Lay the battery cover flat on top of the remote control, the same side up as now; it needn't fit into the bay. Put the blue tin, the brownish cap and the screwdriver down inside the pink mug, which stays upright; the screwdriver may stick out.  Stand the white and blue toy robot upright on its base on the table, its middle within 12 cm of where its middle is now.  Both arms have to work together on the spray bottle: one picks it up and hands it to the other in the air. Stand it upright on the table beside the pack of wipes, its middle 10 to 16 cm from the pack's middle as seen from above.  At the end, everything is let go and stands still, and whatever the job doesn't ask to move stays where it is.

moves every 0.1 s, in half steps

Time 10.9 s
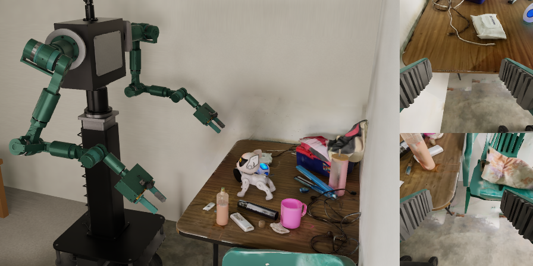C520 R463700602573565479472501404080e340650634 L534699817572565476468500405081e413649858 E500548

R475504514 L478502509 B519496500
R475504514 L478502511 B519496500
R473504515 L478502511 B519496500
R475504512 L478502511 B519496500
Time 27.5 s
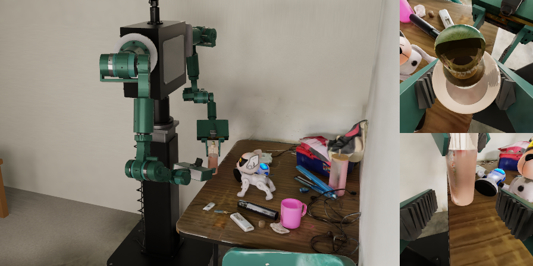C520 R510702689552528581584500446068e447647571 L519689703503571429400500496049e502648824 E500548

R482504449480500511500 L540484605500472500490
R492512454474500517500 L543482614501470502490
R500516460469500521500 L544486618503468501490
R504522461465500522500 L544488618502468499490
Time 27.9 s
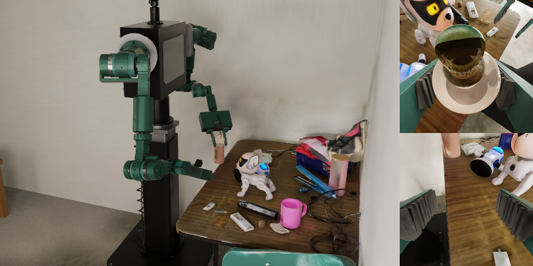C520 R508705680547551572584500445068e449643563 L528686726518571432404499473049e490639843 E500548

R507522462463498522500 L542492619500468500490
R507524462462498525500 L542494619500468500490
R509524463462500525500 L542498619502468499490
R509522463462500525500 L542500619501468502490
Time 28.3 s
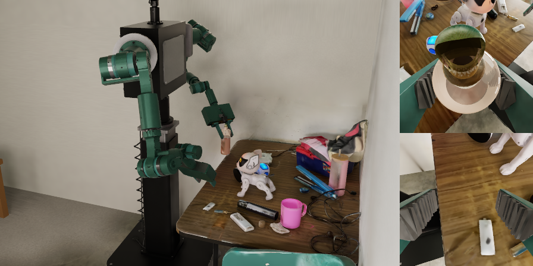C520 R510710672537574556584500445068e459642564 L537684747533571437411500454048e477626856 E500548

R507526462463498522500 L542500619501468502490
R507528462463498522500 L543500621502468499490
R504536459467500521500 L543500621500468500490
R502540460472500517500 L542500619501468502490
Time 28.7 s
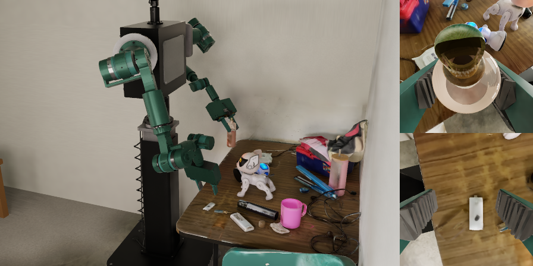C520 R511718662521592532584499446068e471641572 L548684776548571448427500432048e465612863 E500548

R497540465479500513500 L540508613501466502490
R495538472485500511500 L539514609500466500490
R496526482492500507500 L531540583500468500490
R498516488495500504500 L521564558500468500490
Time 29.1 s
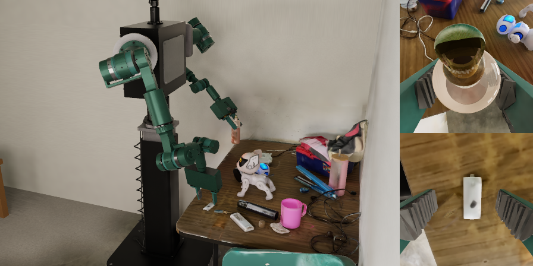C520 R510725657515596523584500446068e473641575 L556690796559571462445500416048e456609859 E500548

R500508494 L511578528500470500490
L505584509500474500490
L503562497498482501490
L503538497498488501490
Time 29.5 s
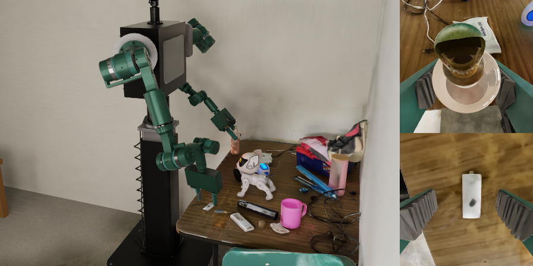C520 R510726656514597522584500446068e473641576 L556704798564572471459499409048e449619843 E500548

L501518497
L500504500
hold
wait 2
L500504500
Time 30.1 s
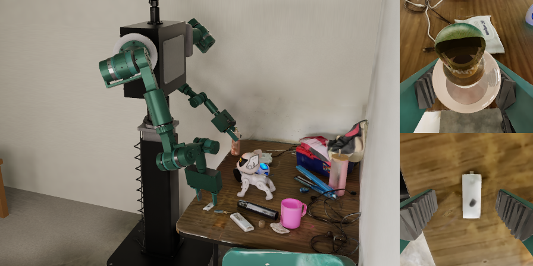C520 R510726656514597522584500446068e473641576 L557706799564571473461499408048e448620840 E500548

L500508500
L500506500
L502506499
L502508499
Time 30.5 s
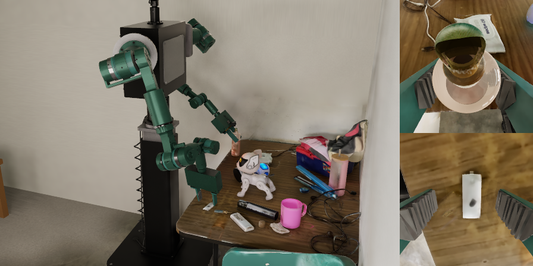C520 R510726656514597522584500446068e473641576 L557707798565571472461499408048e449621840 E500548

L500504500
L498504501
L500508500
L500500500
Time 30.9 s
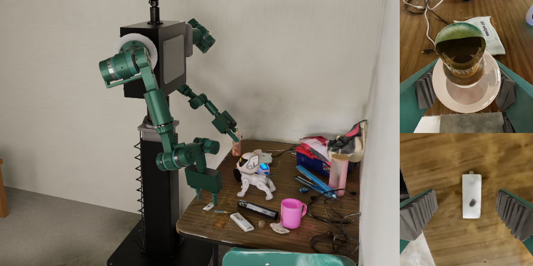C520 R510726656514597522584500446068e473641576 L558707798566570472461500408048e449621839 E500548

L500500500
hold
hold
hold
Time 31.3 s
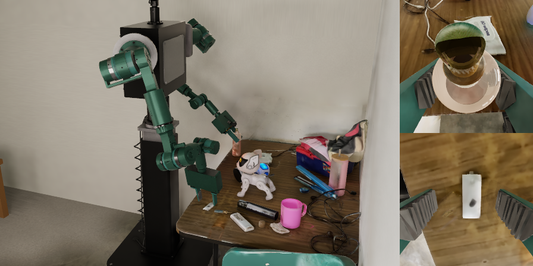C520 R510726656514597522584500446068e473641576 L558707798565570472461500408048e449622839 E500548

L498502501500500500533
L498502501500500500533
L500500500500500500525
L500498500500500500514
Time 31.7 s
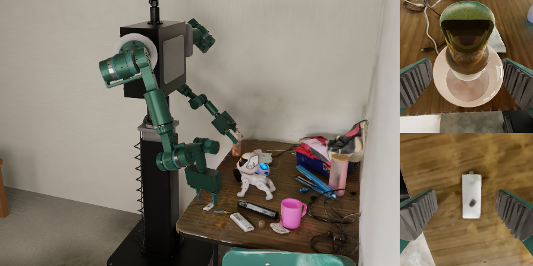C520 R510726656514597522584500446068e473641576 L557708798565571472461500408079e449621839 E500548

hold
hold
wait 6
L487484506501498502500
L472470511499496504500
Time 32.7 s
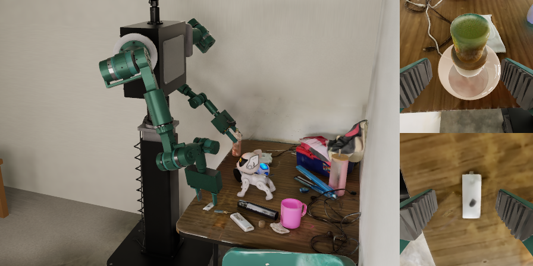C520 R510726656514597522584500446068e473641576 L556706799565571473462500408081e447619839 E500548

L450450520501494508500
L437434526502492512500
L450440508501488516500
L469450487500486519500
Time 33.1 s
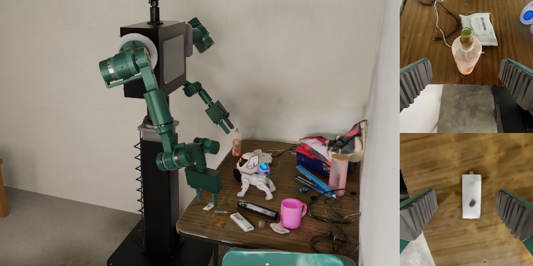C520 R510726656514597522584500446068e474641576 L546694802559578478469497405081e441611840 E500548

L503464449499484523500
L528480422500480527500e570612455
L554480391498476528500e624662415
L561480382501476531500
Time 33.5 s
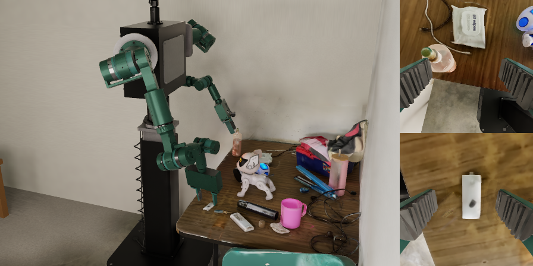C520 R510726656514597522584500446068e474641576 L550690785543589487486493401081e457632826 E500548

L567486374500474534500
L567496372499472536500
L563518373498474534500e679548362
L557536375498474534500e657516392
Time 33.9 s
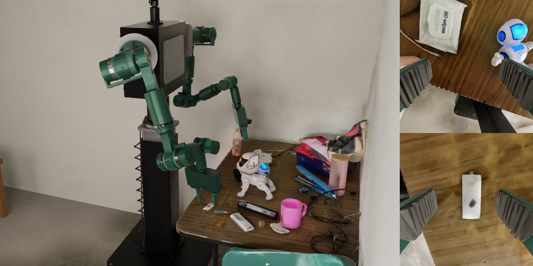C520 R510726656514597522584500446068e474641576 L562693759520598494509492401081e493650793 E500548

L552550387501476535500
L552554387500474534500
L543552398500476532500
L540544408500480527500e605468448
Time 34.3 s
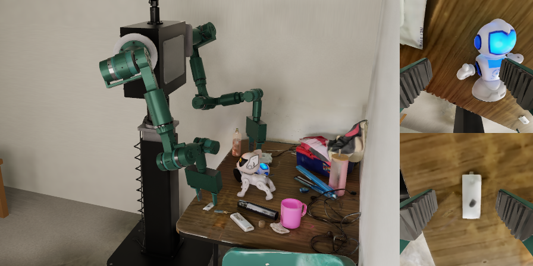C520 R510726656514597522584500446068e474641576 L572705738496600496529498404081e516647775 E500548

L528530437500486519500e584476475
L520518462499492511500
L509510482500496506500
L503502495
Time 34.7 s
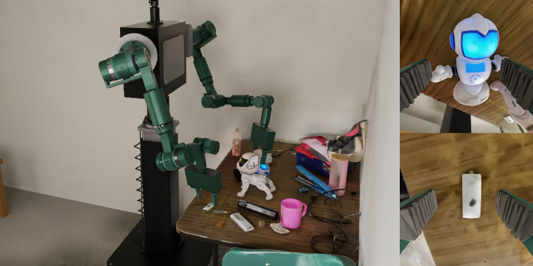C520 R510726656514597522584500446068e473641576 L575709730488599496534500406081e526644770 E500548

hold
hold
hold
L506516492
L512530484
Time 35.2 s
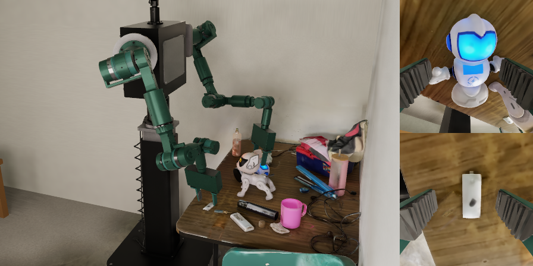C520 R510726656514597522584500446068e473641576 L575710729488599496534500406081e527643770 E500548

L506538487
L500542494
L497542497e508504518
L495538497e511504522
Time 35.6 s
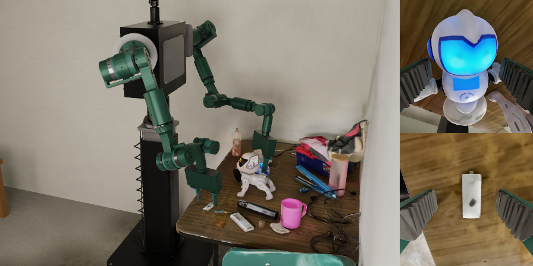C520 R510726656514597522584500446068e473641576 L576720727488599495534500406081e529643771 E500548

L496534501
L498530501
L497516499
L498504501
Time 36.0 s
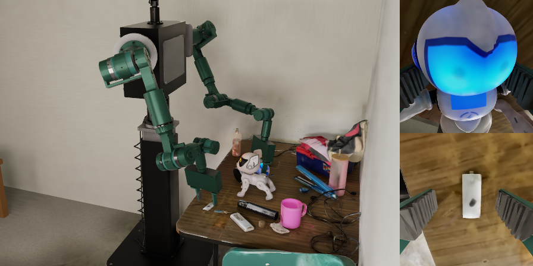C520 R510726656514597522584500446068e473641576 L575725727488599496534500406081e529643772 E500548

hold
hold
L500500500500498500460
L500500500500498500460
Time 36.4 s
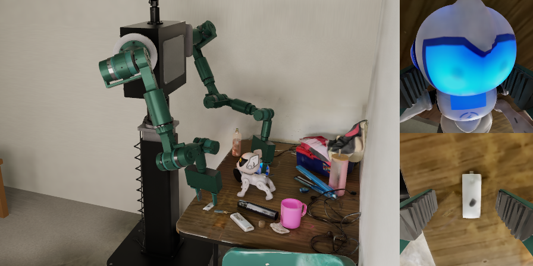C520 R510726656514597522584500446068e473641576 L575725727488599496535500406076e529643772 E500548

L499500498500500500460
L500500500500500500460
L500500500500500500460
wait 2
L502478499499502492490
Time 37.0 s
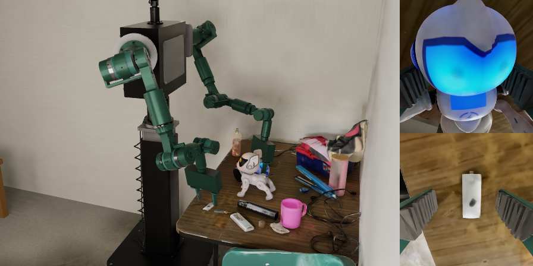C520 R510726656514597522584500446068e473641576 L576724727489599496534500406076e528644773 E500548

L502456499501504485490
L498440507503510470490
L497430509502514455490
L493440517504516442490e421530576
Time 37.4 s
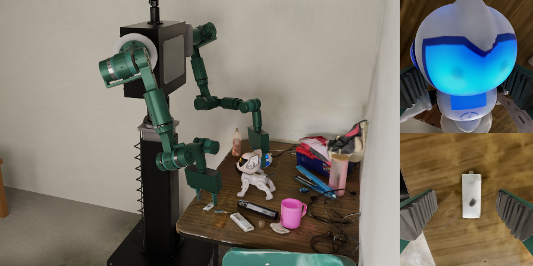C520 R510726656514597522584500446068e473641576 L576711728516599497526493404076e516648779 E500548

L494448521504518436490e426526595
L491458524506522433490
L493462523506522433490
L489474525506522433490
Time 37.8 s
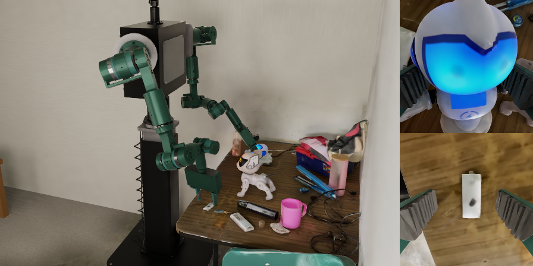C520 R510726656514597522584500446068e473641576 L575702732561579494506487401076e501651799 E500548

L492480526506520433490
L490490526508522432490
L491492524507522430490
L492498521506520439490
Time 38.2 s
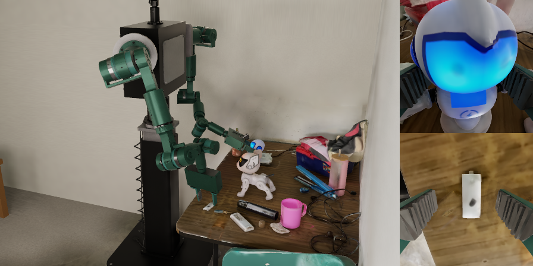C520 R510726656514597522584500446068e473641576 L574700737590541485487492401075e497650814 E500548

L493502519506518446490
L496500514504512461490
L498498507502508474490
L499498503500504487490
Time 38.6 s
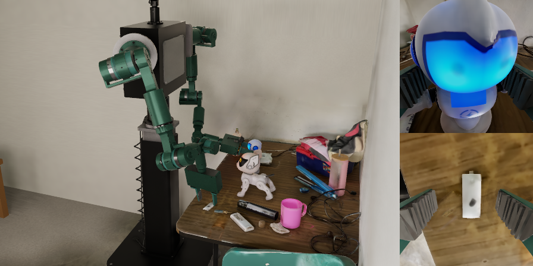C520 R510726656514597522584500446068e473641576 L573700740596518479478499402075e500650815 E500548

hold
hold
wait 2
L502502499
L500506500
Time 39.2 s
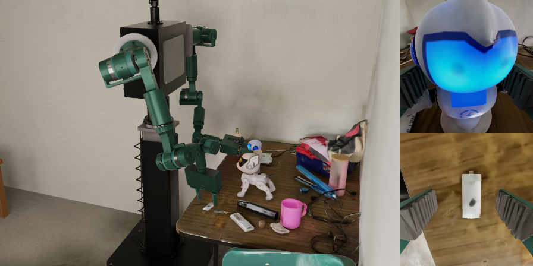C520 R510726656514597522584500446068e473641576 L573701740596517478478499402075e500650815 E500548

L500504500
L500506500
L500508500
L500504500
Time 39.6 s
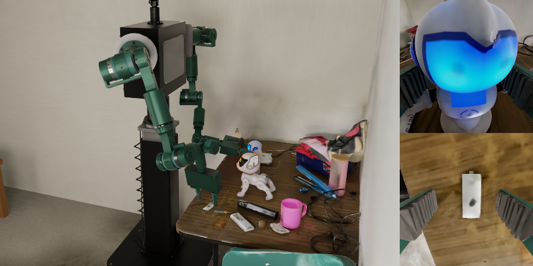C520 R510726656514597522584500446068e473641576 L573702740596517478478500402075e500650814 E500548

L500504500
L500508500
L500506500
L500500500
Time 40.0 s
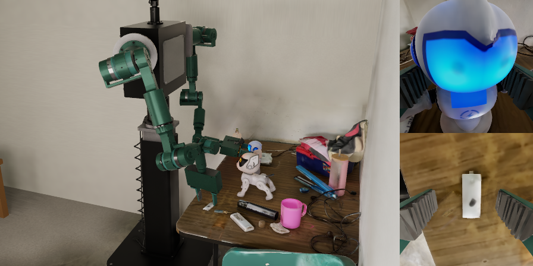C520 R510726656514597522584500446068e473641576 L574702740596516478478500403075e500650813 E500548

hold
hold
hold
L500502500500500500514
L500500500500500500507
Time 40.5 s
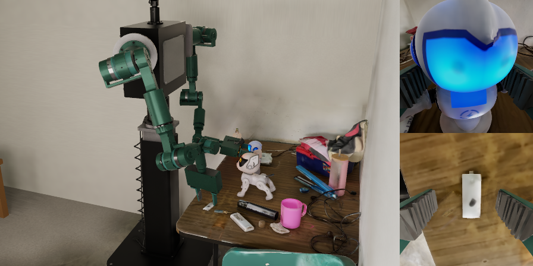C520 R510726656514597522584500446068e473641576 L574702740596516478478500402079e500650813 E500548

L500500500500500500505
hold
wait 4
L484494503
L471490507
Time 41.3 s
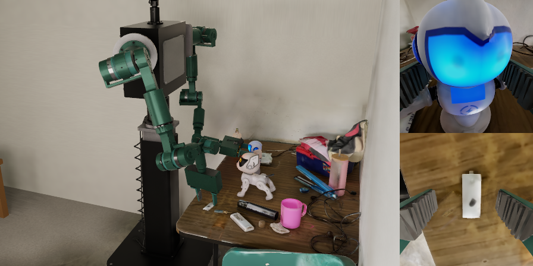C520 R510726656514597522584500446068e473641576 L572702740596517478478500402082e499650814 E500548

L461488510
L458486512
L452484513
L447480513501500502500
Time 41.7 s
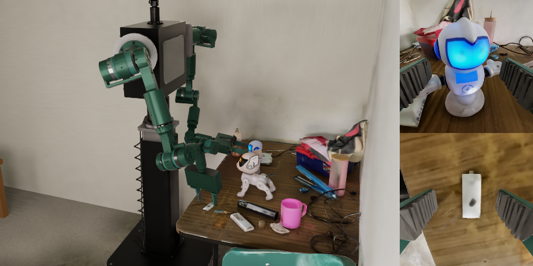C520 R510726656514597522584500446068e473641576 L562698742596517478478500402082e494649818 E500548

L433466520504502511500
L421454528507504521500
L408454542507506527500
L403456552508506531500
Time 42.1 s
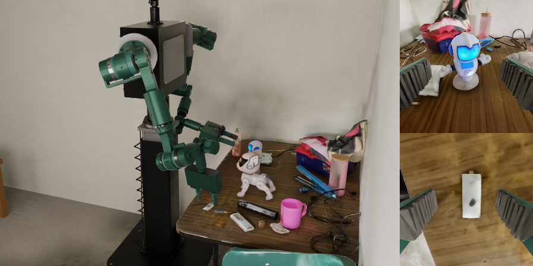C520 R510726656514597522584500446068e473641576 L545688748592532476474501403082e484643831 E500548

L402462561508504531500
L401466563508504531500
L413474555507506527500
L427478547505504523500
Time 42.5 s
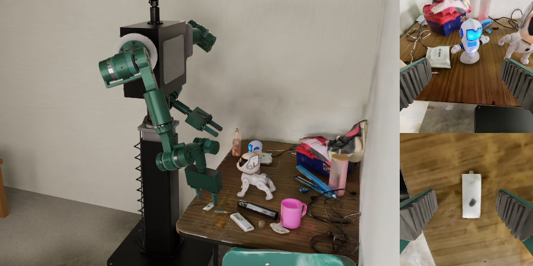C520 R510726656514597522584500446068e473641576 L528682759583550475471500404082e474632845 E500548

L450484533505502515500e465458534
L467490521503502510500e474468523
L483496512502502506500
L495498504
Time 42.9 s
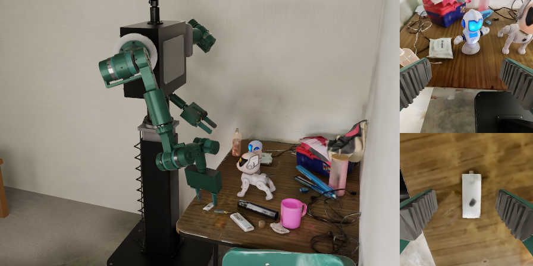C520 R510726656514597522584500446068e473641576 L520680763578558475469500405082e469626851 E500548

hold
hold
hold
R502500499500500500474
